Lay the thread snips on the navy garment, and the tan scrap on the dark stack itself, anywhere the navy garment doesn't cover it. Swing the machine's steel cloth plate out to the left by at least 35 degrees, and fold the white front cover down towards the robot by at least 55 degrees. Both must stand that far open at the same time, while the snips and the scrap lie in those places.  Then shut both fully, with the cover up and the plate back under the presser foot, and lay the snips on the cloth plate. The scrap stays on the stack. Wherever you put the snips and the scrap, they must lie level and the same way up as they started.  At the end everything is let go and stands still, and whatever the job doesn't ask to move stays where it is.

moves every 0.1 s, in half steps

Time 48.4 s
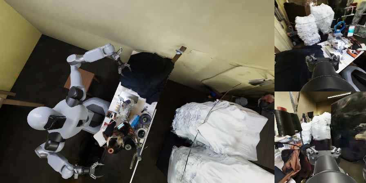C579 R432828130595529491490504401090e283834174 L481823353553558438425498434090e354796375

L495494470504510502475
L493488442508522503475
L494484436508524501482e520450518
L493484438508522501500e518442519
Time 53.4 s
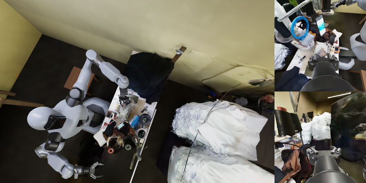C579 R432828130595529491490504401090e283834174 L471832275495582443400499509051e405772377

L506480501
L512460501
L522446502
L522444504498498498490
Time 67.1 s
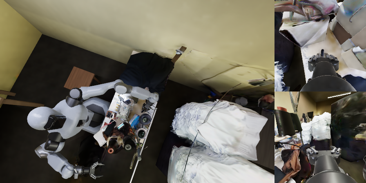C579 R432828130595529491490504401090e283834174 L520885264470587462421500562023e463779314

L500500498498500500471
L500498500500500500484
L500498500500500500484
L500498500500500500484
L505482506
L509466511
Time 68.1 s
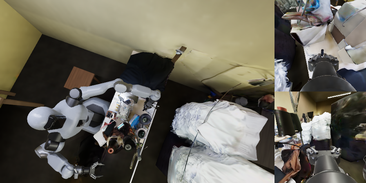C579 R432828130595529491490504401090e283834174 L523876268470587462421500562017e463776316

hold
hold
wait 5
L507476538498484500490
L516454573498468500490
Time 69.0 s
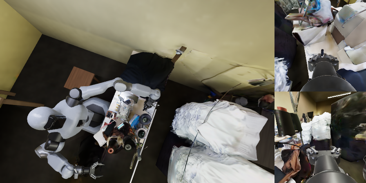C579 R432828130595529491490504401090e283834174 L525873272472587459417500556017e462774320

L525440602498458500490
L520442595496460502490
L509452578496466502490
L500464572500470500490
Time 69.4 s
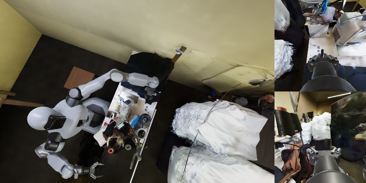C579 R432828130595529491490504401090e283834174 L529862290484586451405500531017e454767337

L495474557500476500490
L485478558498474500490
L477484564500470500490
L475488556500476502490e449480559
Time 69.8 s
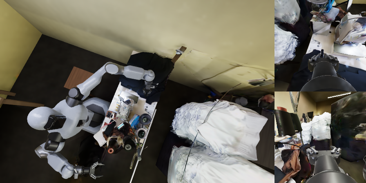C579 R432828130595529491490504401090e283834174 L527858303494586449401501512017e444763351

L470490549500478502490e447484555
L469492555500474500490
L467496557500474500490
L466494551498476500490
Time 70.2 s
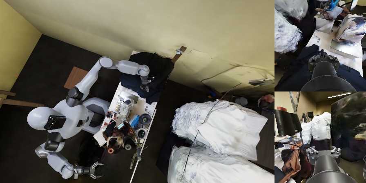C579 R432828130595529491490504401090e283834174 L521857314503586449400500494017e432763362

L466490551498474500490
L468494551500474500490
L468494547500474500490
L466492551498472500490
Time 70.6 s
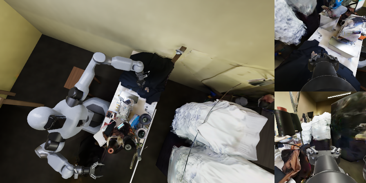C579 R432828130595529491490504401090e283834174 L515856326513586451403500475017e417769372

L472494545498476498490
L472496543498476498490
L468496547500472500490
L471500541500476500490
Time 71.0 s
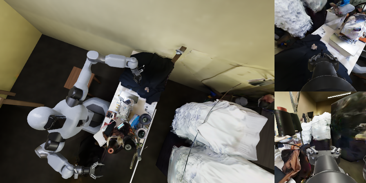C579 R432828130595529491490504401090e283834174 L509856338521587455410499456017e401780378

L471502535500476498490
L466508545500470500490
L469510537500476500490
L471510537502476500490
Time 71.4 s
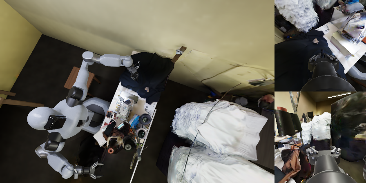C579 R432828130595529491490504401090e283834174 L503858346529587460419500441017e389788379

L464510545502470500490
L467512539500476500490
L474520528500484500490e460500501
L478526528502486500490e468492501
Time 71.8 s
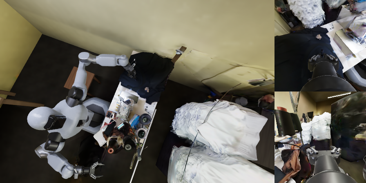C579 R432828130595529491490504401090e283834174 L497861354535587466430500429017e379792379

L471532531502488502490
L481530516500494502490
L491526507
L492526505
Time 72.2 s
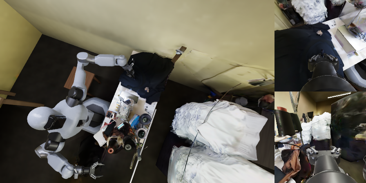C579 R432828130595529491490504401090e283834174 L494866357536587467432500426017e375792379

L493522507e496484502
L493520507e498480504
L495516506
L498510502
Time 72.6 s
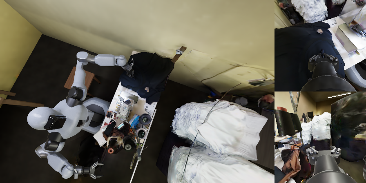C579 R432828130595529491490504401090e283834174 L493869358536587467433500426017e375790380

L498512500
L498514500
L500514500e504482504
L500508500e504482504
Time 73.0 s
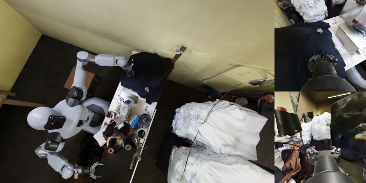C579 R432828130595529491490504401090e283834174 L493871358536587467433500426017e376789380

L496506502
L498502502500500500514
L500500502500500500514
L498502502500498500512
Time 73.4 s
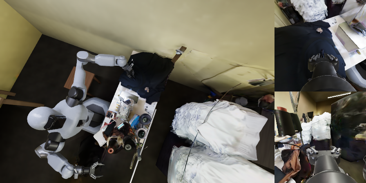C579 R432828130595529491490504401090e283834174 L493872358536587467433500426028e376788380

hold
hold
hold
hold
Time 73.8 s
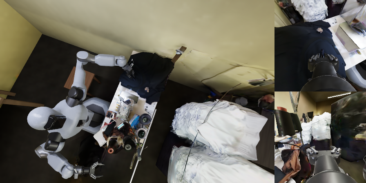C579 R432828130595529491490504401090e283834174 L493872358536587467433500426029e376788380

hold
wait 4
L496466502
L492432505
L484432481
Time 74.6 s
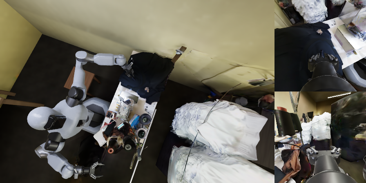C579 R432828130595529491490504401090e283834174 L492864358536587467433499425029e373787380

L472456456
L470476454e470480501
L472480452e474472500
L463484447
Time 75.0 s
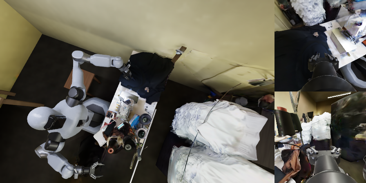C579 R432828130595529491490504401090e283834174 L486859349536587468434500425029e367784380

L461484441
L463482439
L461484439500504498500
L459488443
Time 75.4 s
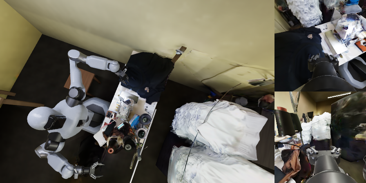C579 R432828130595529491490504401090e283834174 L478856337537587467433500426029e361778379

L463492441498506496471e474462496
L460496437495508494471
L463498441494508495481
L464500437491508493500e473476492
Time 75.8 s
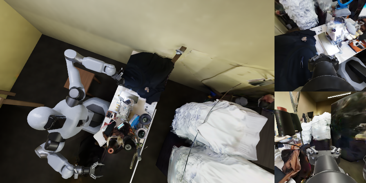C579 R432828130595529491490504401090e283834174 L471855325539584462430500429000e355774378

L464502433489510489500e473470492
L458508437489512491500
L465510443489510493500
L472510452492508495500
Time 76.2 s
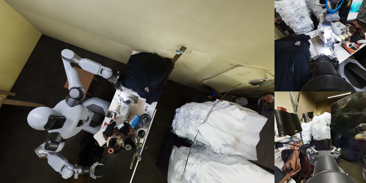C579 R432828130595529491490504401090e283834174 L465856313542578453425500434000e350771377

L476508460494506495500
L483508467495504494500
L488506477496504496500
L490508483
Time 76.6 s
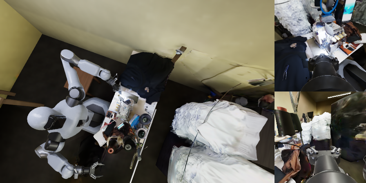C579 R432828130595529491490504401090e283834174 L462857308543575449424500436000e348772376

L495512488
L495512488
L497510488
L497508490
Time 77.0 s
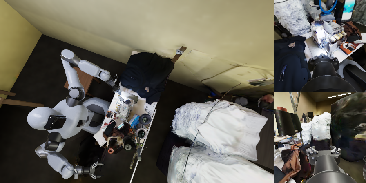C579 R432828130595529491490504401090e283834174 L461860306543575449424499435000e348772376

L497508490
L497508490
L497506490
L499504494
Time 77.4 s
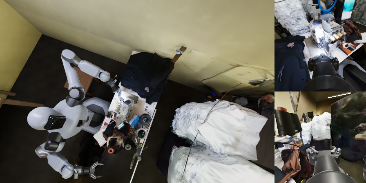C579 R432828130595529491490504401090e283834174 L460861305542575449424499435000e349772376

L502500496
hold
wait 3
L500504500
L500506500
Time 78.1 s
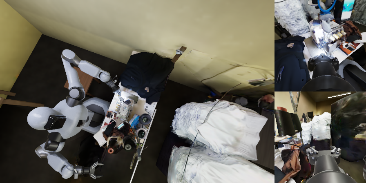C579 R432828130595529491490504401090e283834174 L460861304543575449423500436000e350772376

L500508500
L500510502
L500510502
L498510502
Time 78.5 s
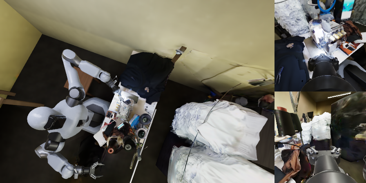C579 R432828130595529491490504401090e283834174 L461862304543574448423500436000e350772377

L496510504
L497508514
L498508526
L504508550
